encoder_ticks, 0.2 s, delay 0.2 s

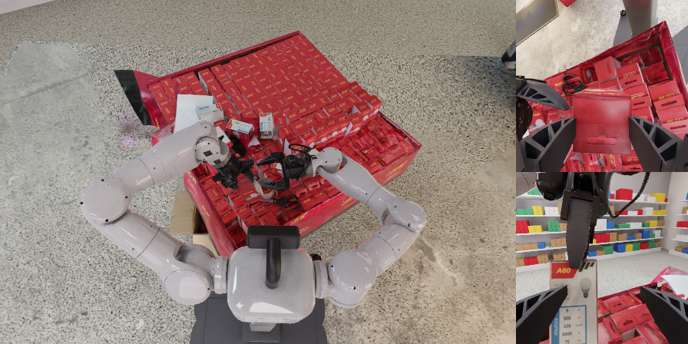R joints -17 -38 4 -94 74 -4 55, 385 28 188, -16 98 -11, 99 16 -2, 82. L joints 126 42 -136 -111 -37 -33 -61, 336 87 202, -8 -44 -90, -27 87 -40, 57. Camera -170 42 1169, 50 0 -87, 3 -100 2
1858,1619,2090,981,2892,2002,2678,82,3486,2522,498,788,1624,1678,1355,57

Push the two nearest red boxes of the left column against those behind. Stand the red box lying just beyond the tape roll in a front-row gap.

1935,1629,2076,969,2851,2139,2656,82,3457,2607,502,727,1514,1835,1313,54
